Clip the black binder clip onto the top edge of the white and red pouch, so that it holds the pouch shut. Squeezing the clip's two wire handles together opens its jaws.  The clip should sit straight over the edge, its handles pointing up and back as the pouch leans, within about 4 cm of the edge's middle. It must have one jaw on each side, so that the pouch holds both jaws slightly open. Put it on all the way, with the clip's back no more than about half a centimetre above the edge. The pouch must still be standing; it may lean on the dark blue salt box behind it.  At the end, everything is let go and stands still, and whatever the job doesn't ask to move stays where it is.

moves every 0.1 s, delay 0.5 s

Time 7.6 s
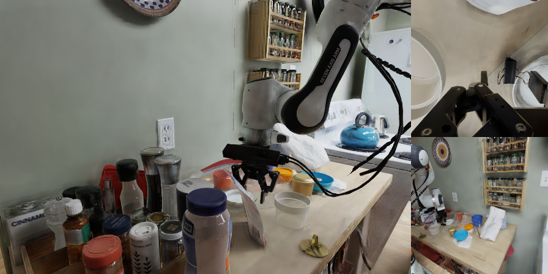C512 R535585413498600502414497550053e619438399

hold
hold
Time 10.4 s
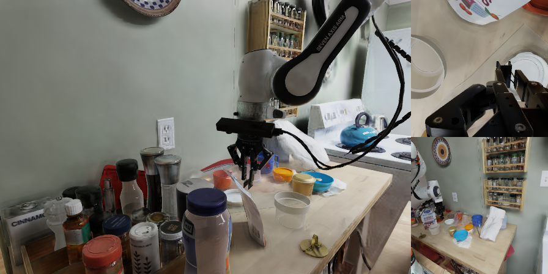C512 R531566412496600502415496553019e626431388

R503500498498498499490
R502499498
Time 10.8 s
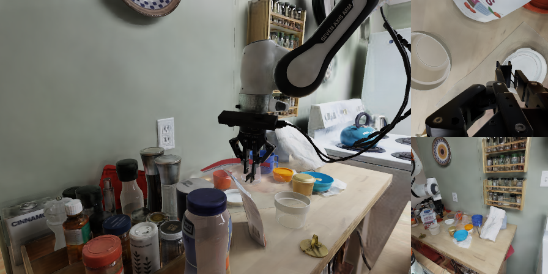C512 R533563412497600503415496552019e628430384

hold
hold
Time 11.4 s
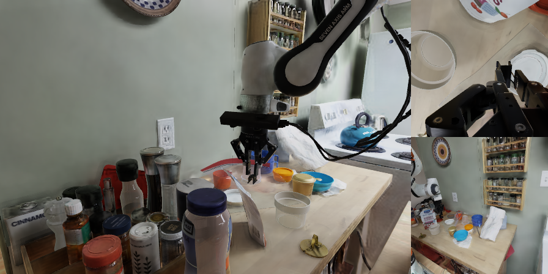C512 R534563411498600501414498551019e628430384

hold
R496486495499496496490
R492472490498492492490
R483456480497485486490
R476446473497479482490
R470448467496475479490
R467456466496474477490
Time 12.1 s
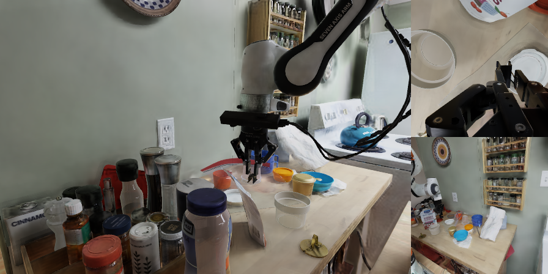C512 R534562411499600501414498550019e628429383

R463470467494474475490
R459481468493474474490
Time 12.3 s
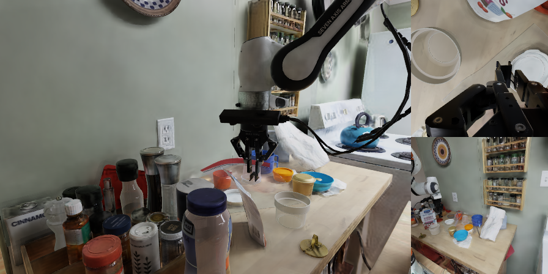C512 R534559409504600500412503547019e628429383

R453494467492475474490
R448502464492475474490
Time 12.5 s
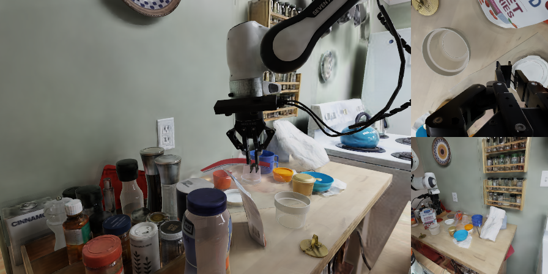C512 R533550404514599500408513537019e627430382

R445517466494479476490
R444528469495482479490
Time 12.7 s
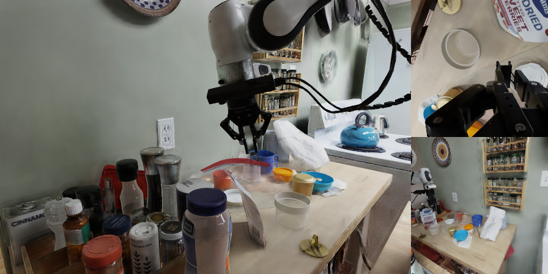C512 R530539396529596504406527520019e622432384

R451538480497489485490
R459542490499495490490
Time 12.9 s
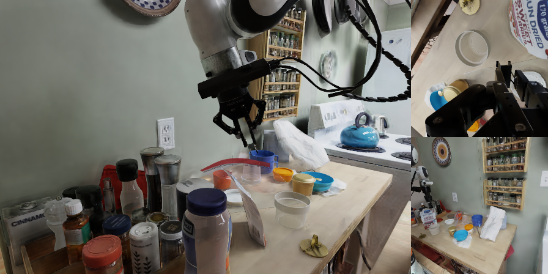C512 R527534391538592506408537509019e615436387

R471535500500500494490
R480525507501501497490
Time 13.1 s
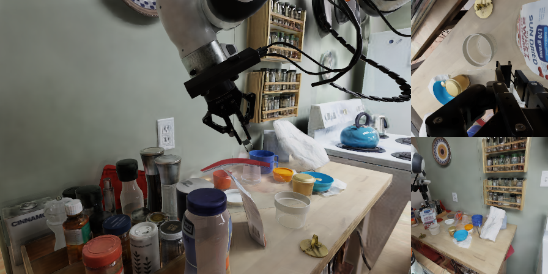C512 R522531384548587509413548495019e604444390

R487517509
R490512509
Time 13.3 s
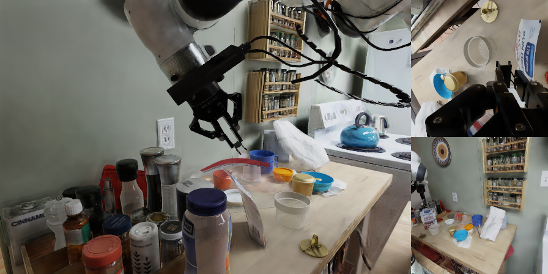C512 R516532378555582513419557484019e592455387

R493512508504501500490
R494514507504500500490
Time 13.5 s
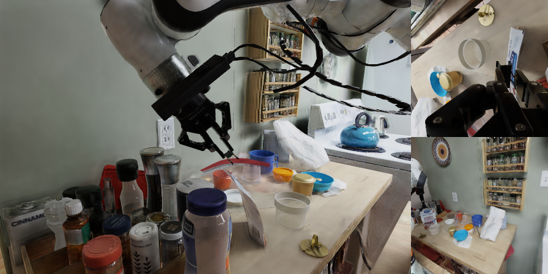C512 R511537375559580514423560481019e584464384

R495515505503500499490
R497513503
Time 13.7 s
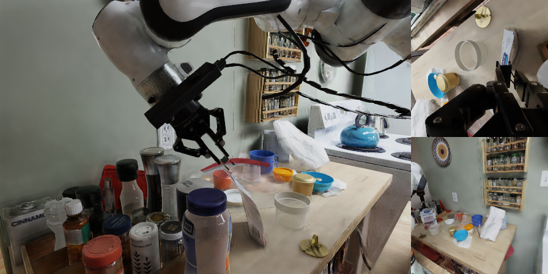C512 R509539375560579512424561480019e581469383

R498508502
R499502501
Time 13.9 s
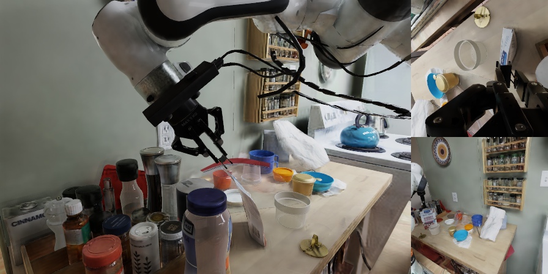C512 R509539376560579511423561480019e581470383

R500497501
R501495501
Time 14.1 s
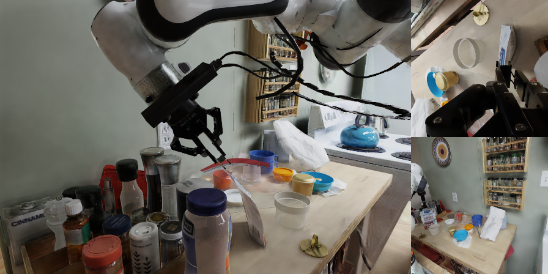C512 R508540376560579513423561481019e580471382

R501496500
R502497500
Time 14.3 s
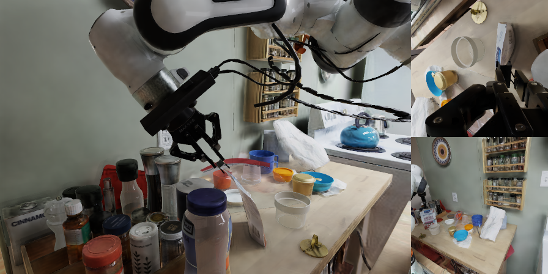C512 R507542377560578514424562482019e579473382

R502498499
R502498499
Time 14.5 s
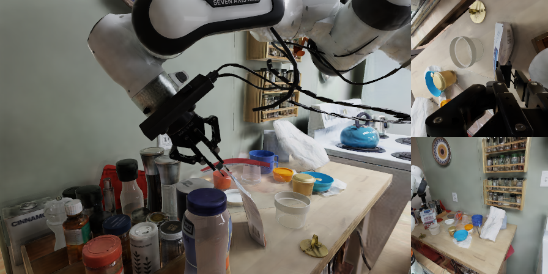C512 R507543377561578514424562482019e579474381

R502498499
R502498500
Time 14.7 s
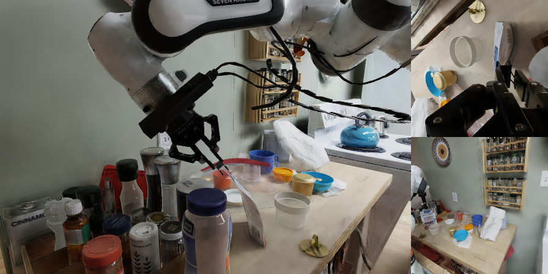C512 R507543377560579513424562482019e579474381

R502499500
R502500500
R502500500
R502501500
R502501500
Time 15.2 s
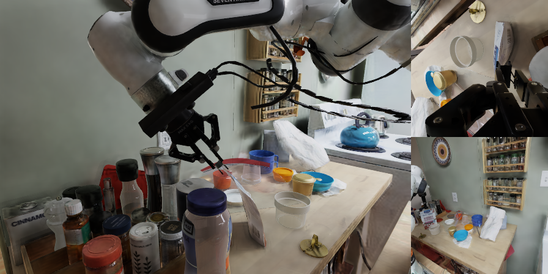C512 R507542377560579513424562482019e579473381

R502501500
hold
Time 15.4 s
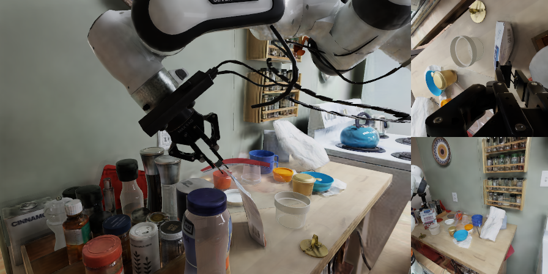C512 R507542377560579514423562482019e579473381

hold
hold
hold
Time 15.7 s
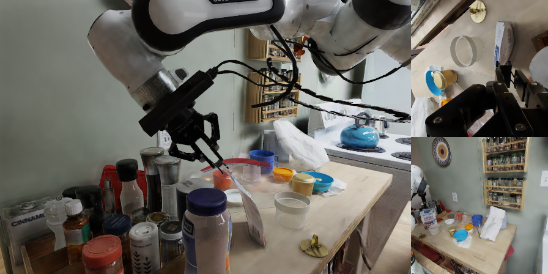C512 R507542377560579514424562482019e579473381

hold
hold
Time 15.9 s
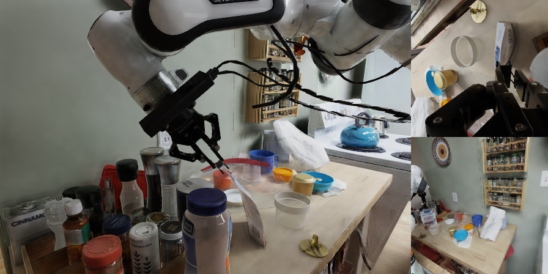C512 R507542377561578514424562482019e579473381

R499501499
R498501499
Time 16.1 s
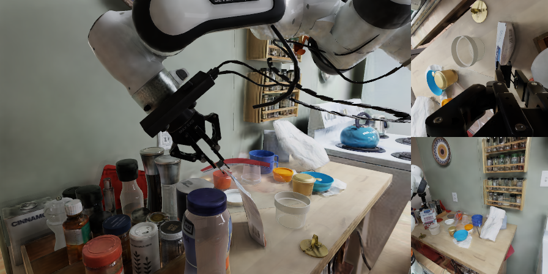C512 R507542377561578514424562482019e579473381

R498501499
R498501499
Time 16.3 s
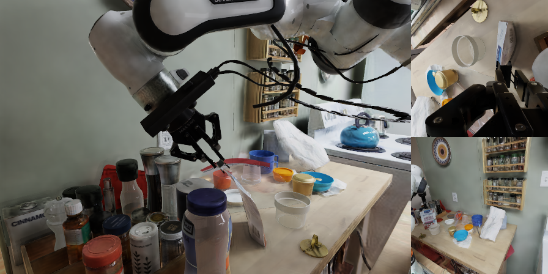C512 R508542377561578514424562482019e579473382

R502504499
R505507500501499501490
R509509501
R511510502
R509507501
R509506501
R508505500
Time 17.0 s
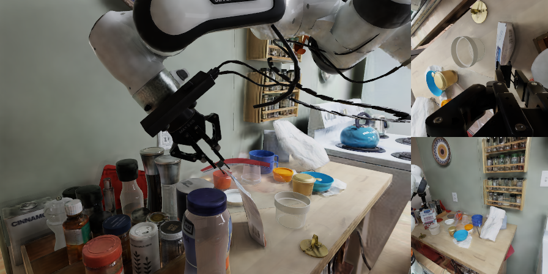C512 R508543377561578514424562481019e579472382

R507506499
R505504498
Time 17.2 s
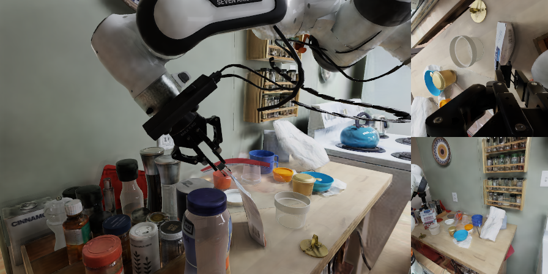C512 R508544377560579514424562481019e580471383

R505504498
R505504498
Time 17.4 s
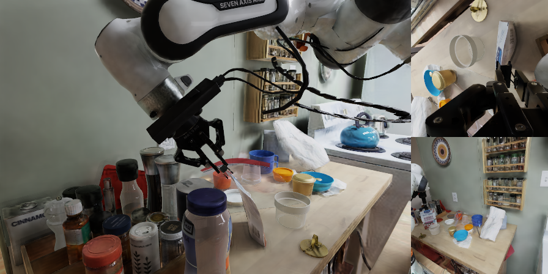C512 R510546378560578515424562480019e581470384

R505504498
R503502498
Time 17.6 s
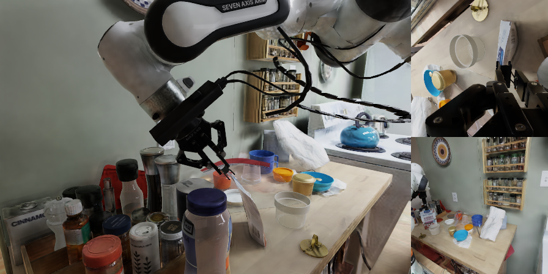C512 R511547378561578515424562480019e582468385

R502501497
R500500496
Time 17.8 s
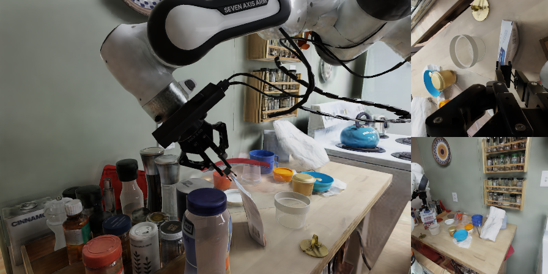C512 R512547379561578515425562480019e582468385

R499499496
R498499496
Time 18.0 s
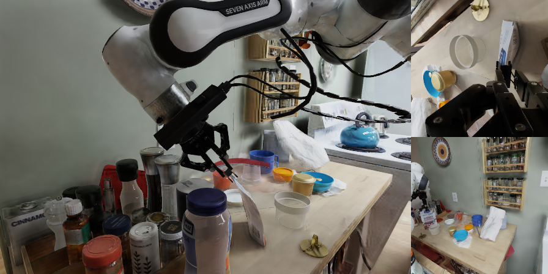C512 R513548379561578515425562480019e583467386

R498499496
R498499497
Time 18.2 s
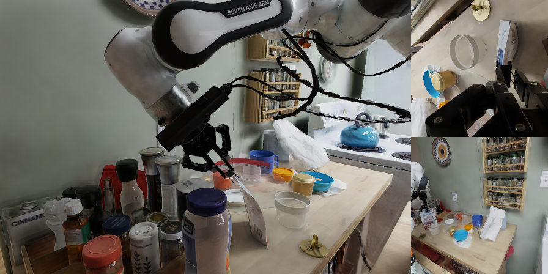C512 R513549379561578515425563480019e583466386

R499499498
hold
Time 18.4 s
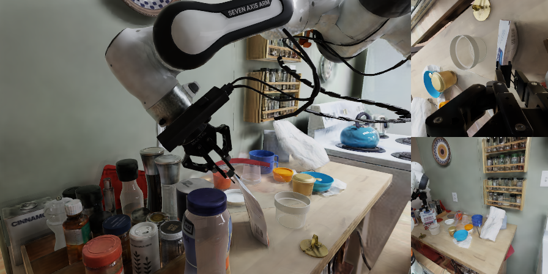C512 R514549379561578515425563480019e583466387

hold
hold
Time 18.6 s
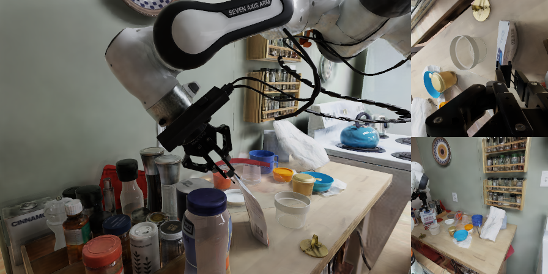C512 R514549379561578515424562480019e583466387

hold
R501501501500500500533
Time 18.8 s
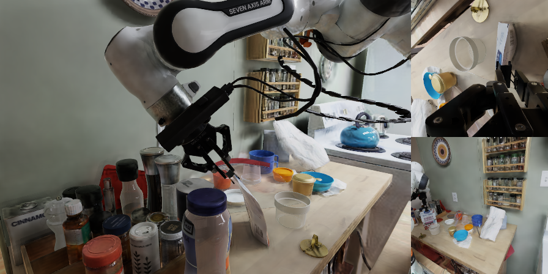C512 R513549378560578515424562481019e584466387

R502501501500500500533
R503501501500500500532
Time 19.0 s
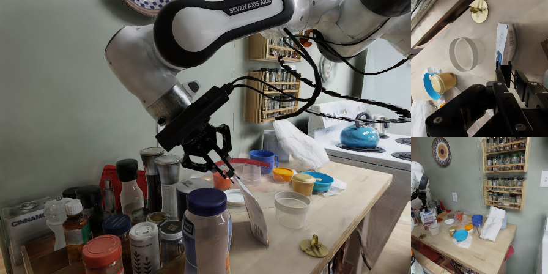C512 R513549378560579515424562482019e584466387

R503501501500500500523
R502500500500500500515
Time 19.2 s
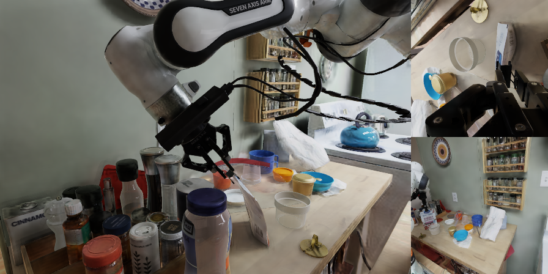C512 R513549378560579515424562482019e584466387

R501500500499500500506
R496494498
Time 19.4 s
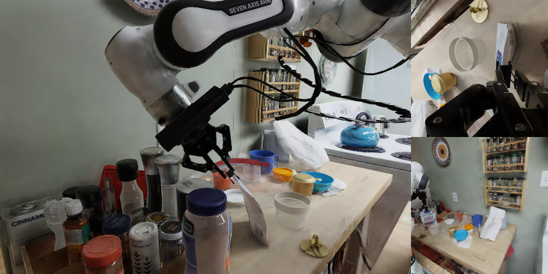C512 R513549378560579515424562482028e584466387

R492488497
R486479496499500501500
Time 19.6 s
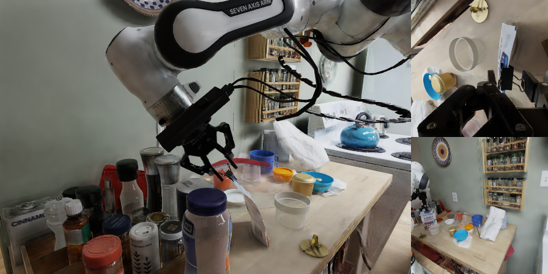C512 R514549378560579515424562482042e584466387

R480471495499500502500
R482462495497499508500
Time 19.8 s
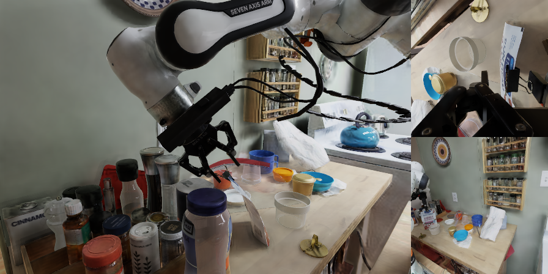C512 R514549379560579515424562482052e584465387

R484457496496499514500
R490459498495499514500
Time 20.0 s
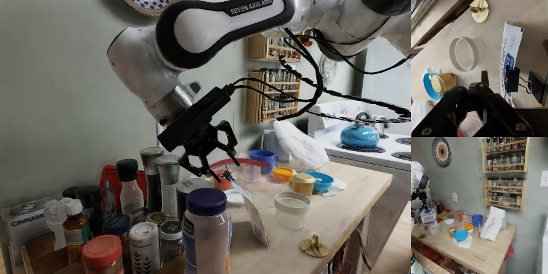C512 R514549378560579515423562482052e584465387

R497462502496498513500
R503477505498498508500
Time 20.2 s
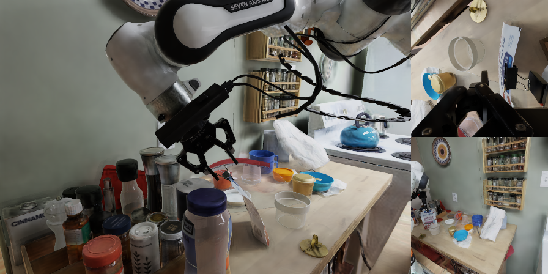C512 R512547378558580514422560482052e584465387

R505490504499497504500
R504500503499497501500
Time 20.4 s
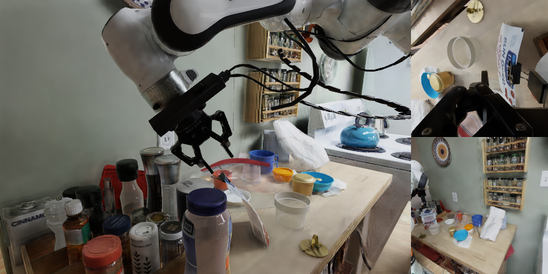C512 R509542377555583513419556482052e585463386

R502504502499496500500
R500504502499497500500
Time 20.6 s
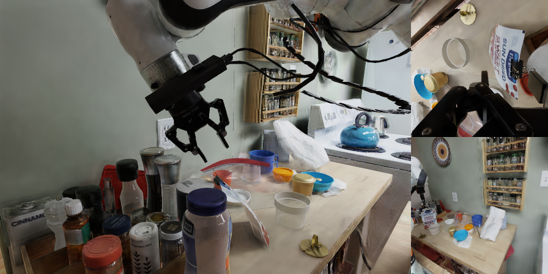C512 R506535376548587510415549481052e588459386

R500502502498497500500
R499499503499497500500
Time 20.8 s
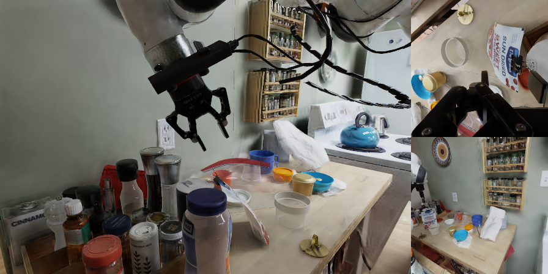C512 R506530376543590510412545482052e592454387

R499498502
R499498501
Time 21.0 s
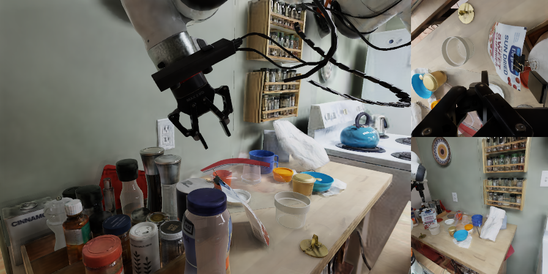C512 R507530376543590510412544482052e593453387

R499498501
hold
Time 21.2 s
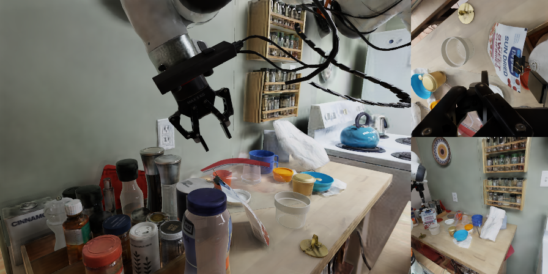C512 R508531376543590510412544481052e593453387

hold
hold
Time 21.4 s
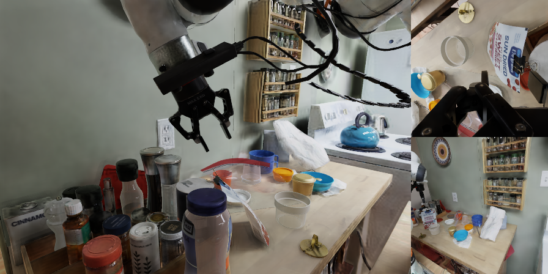C512 R508531377543590510413544480052e593453387

hold
hold
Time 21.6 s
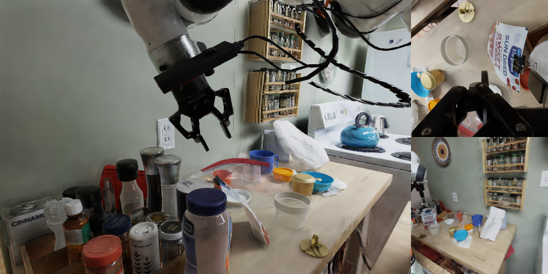C512 R508531377543590510413544479052e594453387

hold
hold
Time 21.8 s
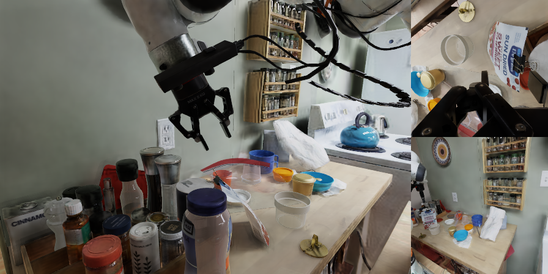C512 R508531377543590510413544479052e594453387

hold
hold
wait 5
